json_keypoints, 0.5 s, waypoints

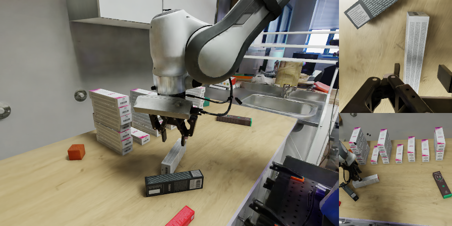R 449 188 89, 5 -16 -99, 94 34 -1, 59. Camera 135 569 365, 62 -70 -35, -75 -66 2
{"arm": {"points": [442.7, 207.8, 207.2, 411.7, 174.7, 89.2, 486.2, 201.8, 88.7]}}

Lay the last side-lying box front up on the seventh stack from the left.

{"arm": {"points": [446.2, 196.1, 149.2, 416.6, 161.2, 31.3, 491.2, 188.5, 31.3]}}
